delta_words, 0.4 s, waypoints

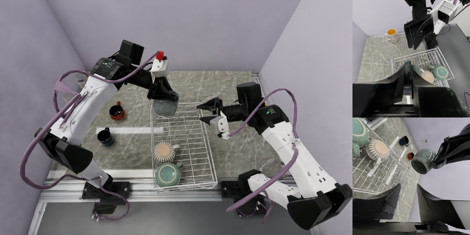R 100 552 345, -93 37 5, -29 -80 52, 47. L -6 491 387, 94 33 -14, -15 3 -99, 15. Camera 854, 1 86 51, 100 -1 0

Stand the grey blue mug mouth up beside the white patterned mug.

R left 20 up 16 away 14 tipaway 4 cw 1 tipleft 6 open 1 L right 2 away 3 tipright 1 close 15
